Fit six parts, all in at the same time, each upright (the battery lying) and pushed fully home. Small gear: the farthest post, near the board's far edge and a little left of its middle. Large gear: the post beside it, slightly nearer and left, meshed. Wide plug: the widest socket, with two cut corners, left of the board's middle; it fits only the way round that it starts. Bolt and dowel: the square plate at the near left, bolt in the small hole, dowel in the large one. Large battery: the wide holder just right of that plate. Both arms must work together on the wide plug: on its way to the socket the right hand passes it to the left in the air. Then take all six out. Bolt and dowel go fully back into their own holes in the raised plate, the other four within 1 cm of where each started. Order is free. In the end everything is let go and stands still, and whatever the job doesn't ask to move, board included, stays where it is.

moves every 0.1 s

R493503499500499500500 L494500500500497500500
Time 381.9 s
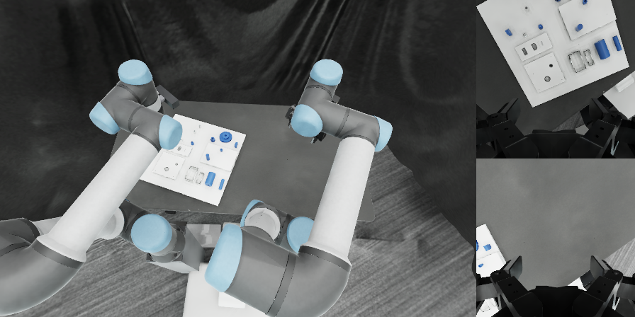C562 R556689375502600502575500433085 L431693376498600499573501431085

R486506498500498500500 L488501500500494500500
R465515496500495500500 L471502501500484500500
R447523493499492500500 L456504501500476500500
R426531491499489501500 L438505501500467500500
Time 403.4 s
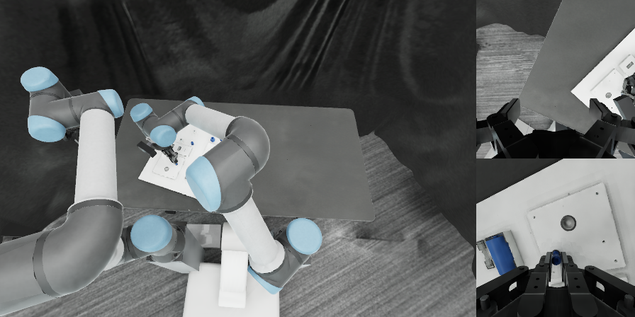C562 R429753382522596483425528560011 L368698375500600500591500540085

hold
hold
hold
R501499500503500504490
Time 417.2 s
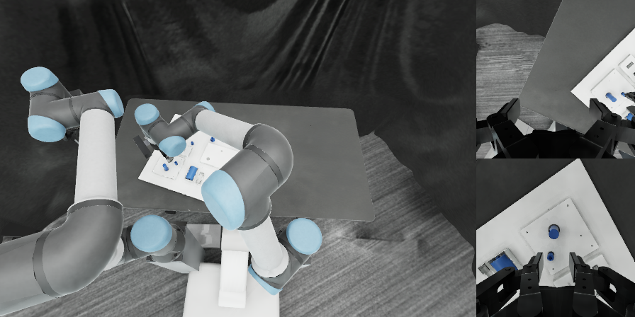C562 R426740380499600499444500583034 L368698375500600500591500540085

R545504532500570500500
R546505532500572500500
R547505532500572500500
R547506533500573499500
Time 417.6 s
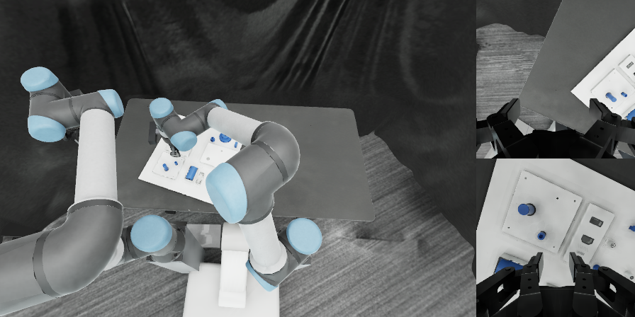C562 R436742388499600500500500600034 L368698375500600500591500540085

R547506533500573499500
R547506533500573499500
R547506533500573500500
R547506533500573500500
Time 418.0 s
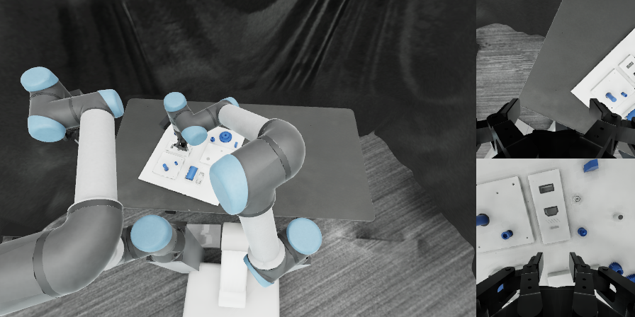C562 R447744397500600500557500582034 L368698375500600500591500540085

R547506533500573500500
R547506532500573500500
R547506532500573500500
R546506532500571500500
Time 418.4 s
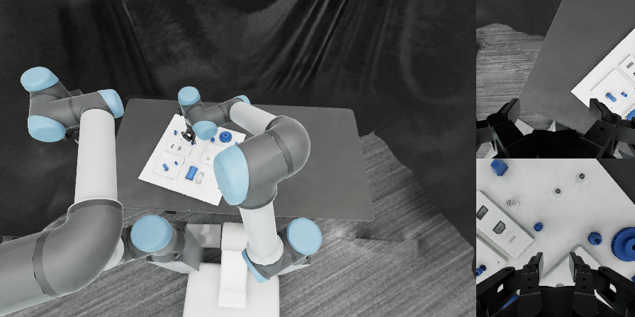C562 R458746405500600500594500535034 L368698375500600500591500540085

R545506531500570500500
R539511527500561500500
R534516523500553500500
R524519516500538500500
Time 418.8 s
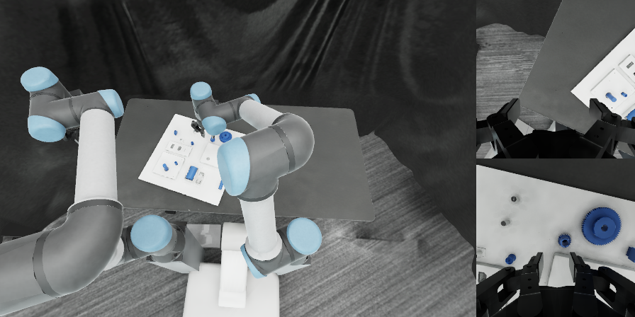C562 R467748412500600500599500484034 L368698375500600500591500540085

R516521511500525500500
R510517506500514500500
R506512503500507500500
R503508502500504500500
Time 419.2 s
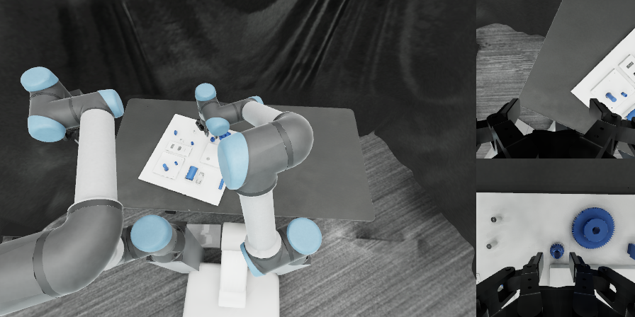C562 R470752414500600500595500468034 L368698375500600500591500540085

R502505501
R501503500
R501502500
hold
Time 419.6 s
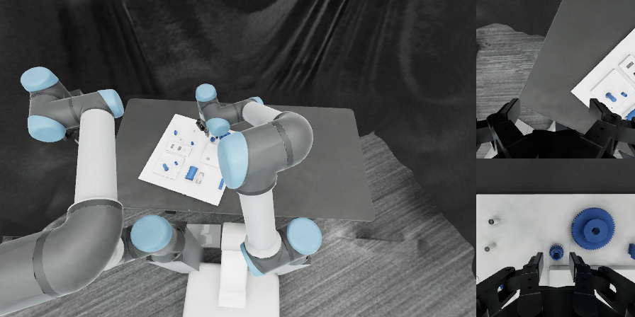C562 R470752414500600500594500467034 L368698375500600500591500540085

hold
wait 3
R500504500
R500508500
R500512500
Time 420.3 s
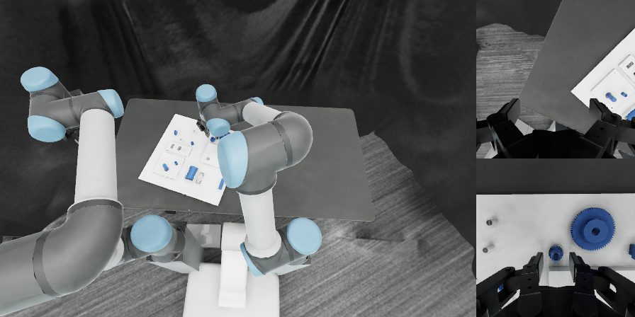C562 R470754414500600500594500467034 L368698375500600500591500540085

R500513500
R500511500
R500507500
R499504500
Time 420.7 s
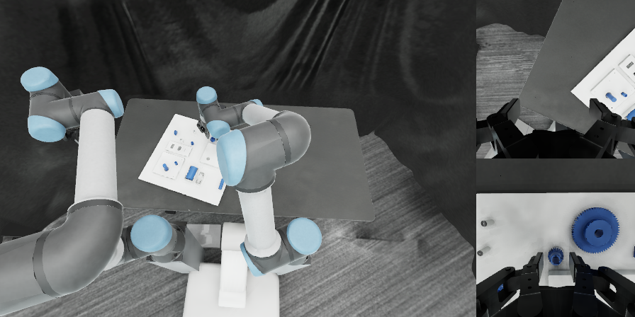C562 R470756414500600500594500467034 L368698375500600500591500540085

R499502500
R499501500500499500466
R500500500500499500466
R500500500500499500466
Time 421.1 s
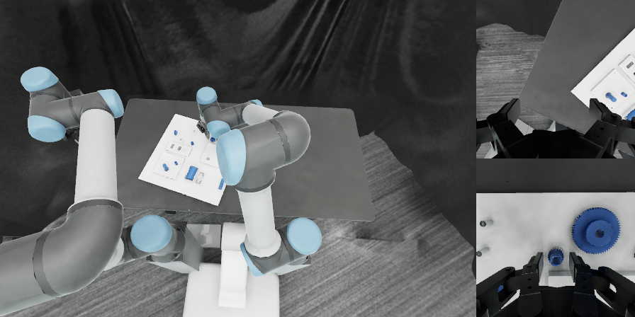C562 R470757414500600500594500467029 L368698375500600500591500540085

hold
R500499500500500500475
R500499500500500500486
R500499500500500500486
R500499500500500500486
R499492501
R499485503
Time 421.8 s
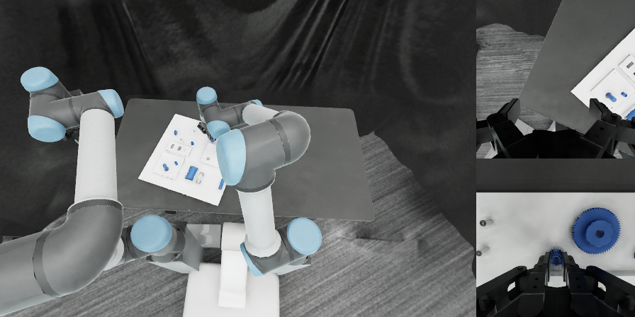C562 R470757414500600500595500467014 L368698375500600500591500540085

R497472505
R495460507
R485459518
R476463528
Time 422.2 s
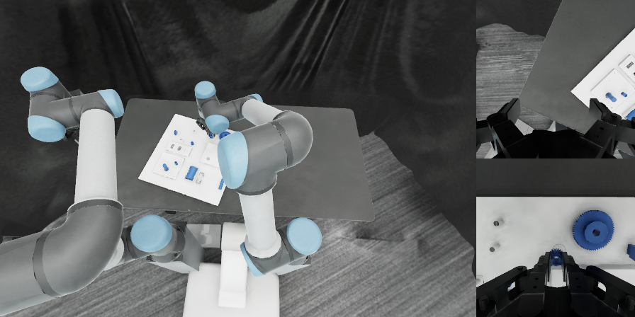C562 R469751415500600499595500467014 L368698375500600500591500540085

R464474542
R456486552
R457502550
R461514545
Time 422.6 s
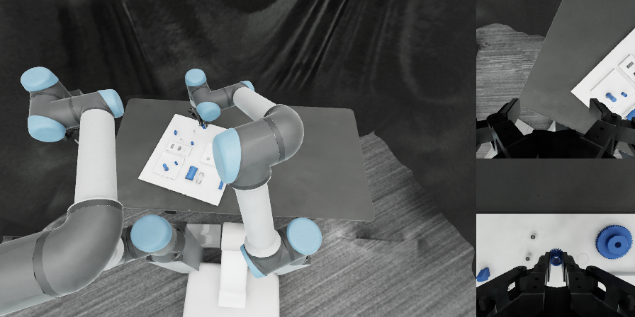C562 R461745425500600500595500467014 L368698375500600500591500540085

R472519532
R482521520
R490516511
R495511506
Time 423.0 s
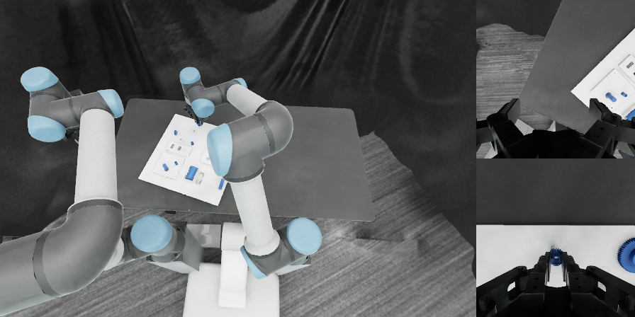C562 R454750432500600500595500467014 L368698375500600500591500540085

R497506503
R498503502
R498501501
hold
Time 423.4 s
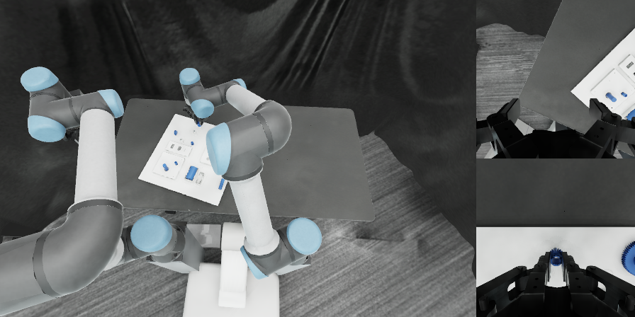C562 R453751433500600500595500467014 L368698375500600500591500540085

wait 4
R501501500
R501502499
R501503499
R501504499
R501505499
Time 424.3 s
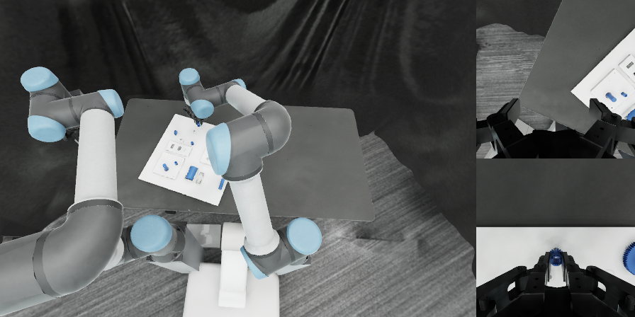C562 R453751433500600500595500467014 L368698375500600500591500540085

R501506499
R501508499
R502510499
R502512499
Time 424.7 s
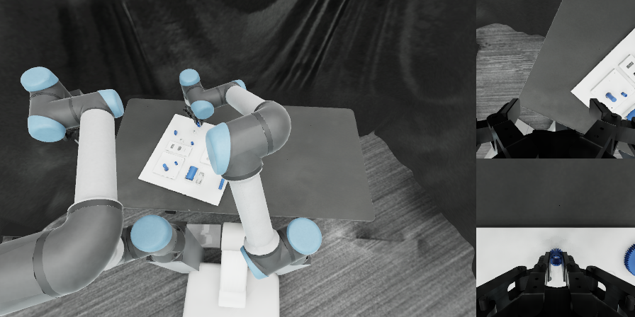C562 R453752433500600500595500467014 L368698375500600500591500540085

R502513499
R501512499
R501511499
R501510499
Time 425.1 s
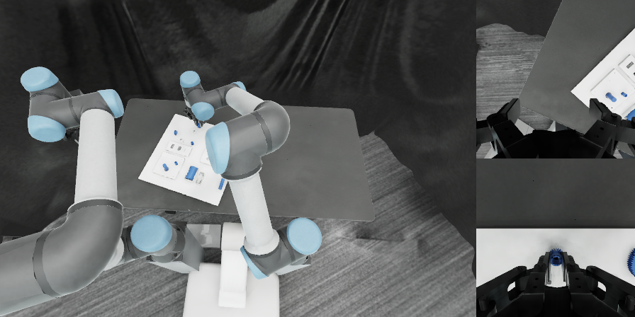C562 R453755433500600500595501467014 L368698375500600500591500540085

R501510499
R501508499
R501506499
R501505499
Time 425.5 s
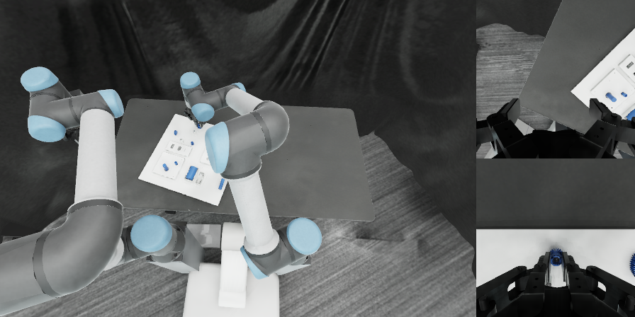C562 R453756433500600500595500467014 L368698375500600500591500540085

R501504499
R501503499
R501502499
hold
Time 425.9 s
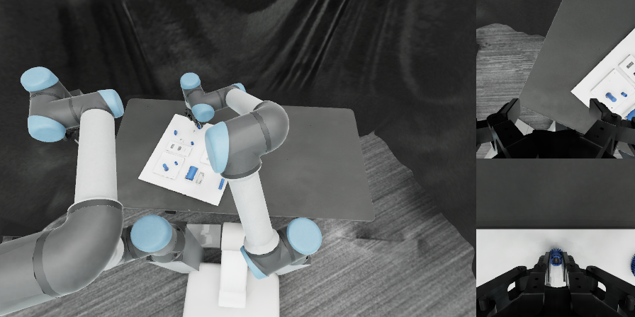C562 R453757433500600500595500467014 L368698375500600500591500540085

hold
R501500500500500500516
R501500500500500500516
R501500500500500500516
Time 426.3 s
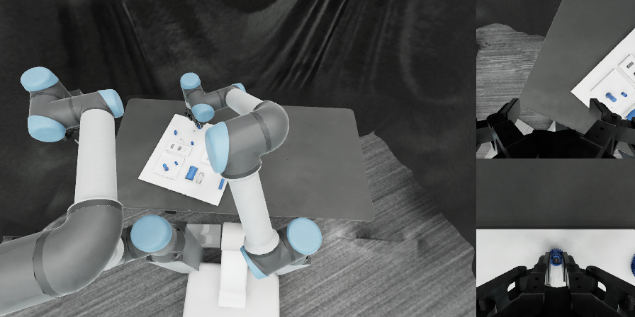C562 R453757433500600500595500467015 L368698375500600500591500540085

R501500500500500500516
R500493501500500500513
R500486502
R505474500
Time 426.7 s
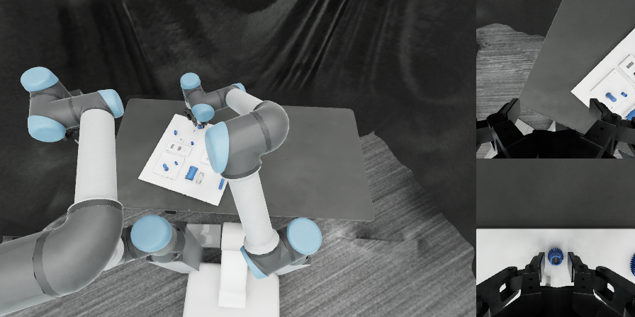C562 R453756433500600500595500467030 L368698375500600500591500540085

R510463497
R531465487500500500518
R550471476500500500518
R570481466500500500518
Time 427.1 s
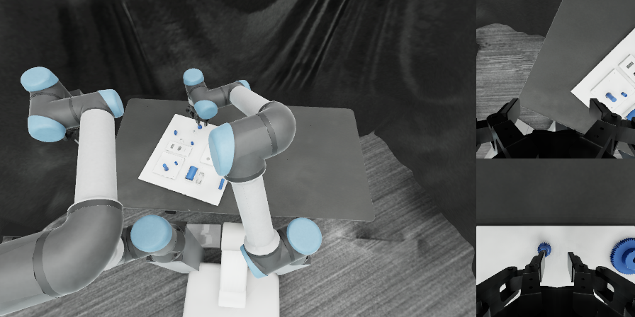C562 R460750430500600499595500467034 L368698375500600500591500540085

R583489458500500500518
R580499460501500500509
R573507463
R553512473
